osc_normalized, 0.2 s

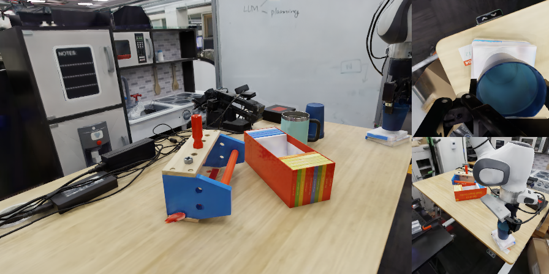R 361 -464 110, -2 -1 -100, 35 93 -2, 73. Camera 302 567 360, 61 -70 -36, -76 -64 -5

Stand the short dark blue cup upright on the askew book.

[-0.001, 0.001, -0.004, 0.003, 0.002, 0.004, 0.24]
